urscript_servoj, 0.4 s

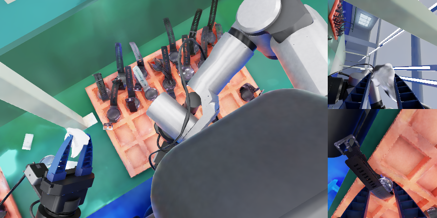R joints -76 -33 101 -114 123 -68 74, 212 -62 28, 0 0 -100, 83 56 0, 43. L joints 32 28 2 -121 -33 -54 -85, 272 143 330, 62 -72 31, 13 48 87, 43. Camera 129 26 897, 19 -12 -97, -52 -86 0
servoj([-1.3296, -0.5846, 1.7562, -1.9845, 2.1539, -1.1841, 1.2834]) # right
rq_move(147) # right
servoj([0.5551, 0.4873, 0.0344, -2.1140, -0.5757, -0.9492, -1.4904]) # left
rq_move(148) # left

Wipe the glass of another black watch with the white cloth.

servoj([-1.2979, -0.5856, 1.7354, -1.9807, 2.1691, -1.2071, 1.2646]) # right
rq_move(253) # right
rq_move(255) # left
